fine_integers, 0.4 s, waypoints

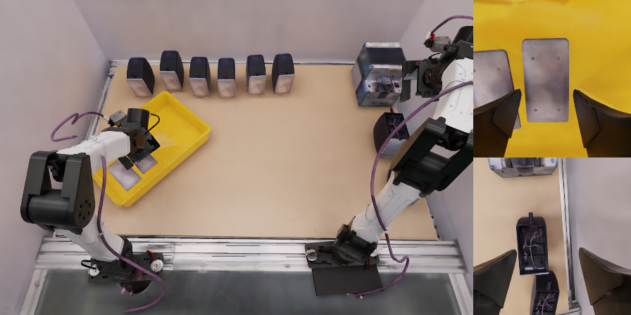R 388 -560 208, 51 -21 -84, -16 -98 14, 83. L 352 298 28, 44 37 -82, 64 -77 0, 69. Camera -117 -5 842, 47 -2 -88, -6 -100 -1
38757,-55996,20790,28393,-1774,8065,8290,35220,29764,2764,-26497,-9550,-8263,6860

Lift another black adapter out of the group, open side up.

34821,-53227,15958,30497,-2050,5114,8308,35221,29764,2763,-26497,-9550,-8263,6784
